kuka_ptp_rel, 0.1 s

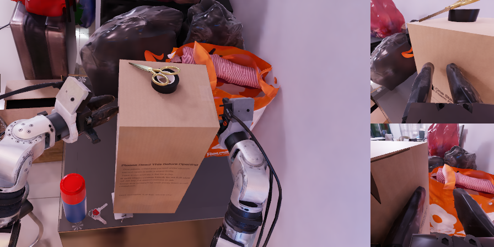R joints -45 -42 -25 -6 25 65 21, 417 -262 414, 97 14 -18, 14 -99 1, 43. L joints -65 14 -1 -1 -20 62 -34, 397 -32 417, 57 -80 -17, -81 -59 2, 17. Camera 13 -2 919, 54 -28 -79, -14 -96 25

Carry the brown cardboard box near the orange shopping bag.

R: PTP_REL {A1 0.31, A2 -2.78, A3 -0.46, A4 5.25, A5 -0.33, A6 -3.53, A7 3.68}
R: GRIP(46.8)
L: PTP_REL {A1 -1.20, A2 -2.80, A3 -1.33, A4 1.56, A5 0.38, A6 -0.67, A7 2.03}
L: GRIP(20.5)
